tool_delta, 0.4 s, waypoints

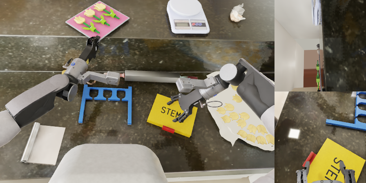R 210 753 435, -60 79 -13, -20 1 98, 69. L -96 617 664, 33 0 94, 0 100 0, 3. Camera 846, 7 82 57, 100 -9 0

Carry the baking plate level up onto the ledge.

R500500500500500500501 L500509502500500500497
